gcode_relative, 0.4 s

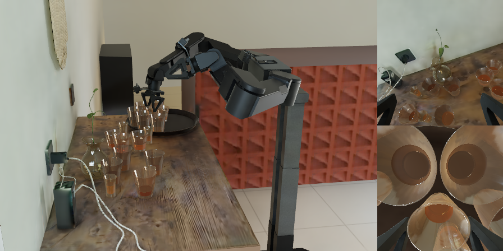R 489 -240 90, 16 9 -98, 48 -88 0, 68. L 424 225 358, 93 1 -36, -11 -95 -30, 99. Camera 506 1788 737, -9 -94 -34, -100 10 0

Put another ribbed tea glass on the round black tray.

T1 G91 G1 X-1.5 Y0.4 Z-13.7 A0.2 B0.1 C0.0 S58.3
